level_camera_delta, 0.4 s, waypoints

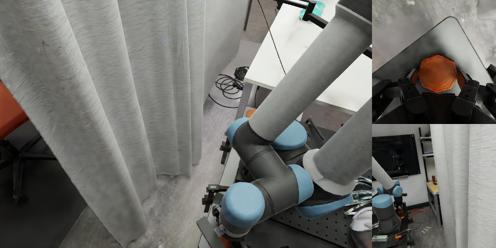R 121 718 164, 5 100 3, -51 0 86, 64. Camera 734, 0 78 62, 100 0 0

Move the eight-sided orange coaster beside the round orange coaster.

R501486501500501500496
